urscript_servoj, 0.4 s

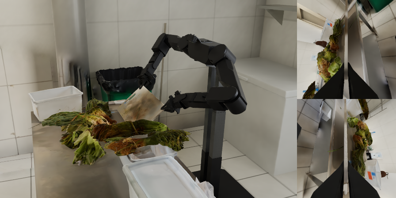R joints -38 84 81 -112 2 -2 -15, 324 -298 149, 56 68 -48, 65 0 76, 7. L joints 43 -61 -84 125 -3 -2 -22, 327 116 151, 57 -67 -48, -64 0 -76, 7. Camera 987 1685 833, -32 -88 -34, -94 34 0
servoj([-0.6592, 1.4732, 1.4197, -1.9590, 0.0313, -0.0434, -0.2592]) # right
rq_move(237) # right
servoj([0.7446, -1.0625, -1.4704, 2.1857, -0.0543, -0.0323, -0.3857]) # left
rq_move(237) # left

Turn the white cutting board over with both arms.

servoj([-0.8301, 1.4829, 1.2966, -1.9112, -0.1635, 0.4046, -0.4650]) # right
rq_move(255) # right
servoj([0.9174, -1.1635, -1.4124, 2.1784, 0.3147, -0.2468, -0.1526]) # left
rq_move(255) # left
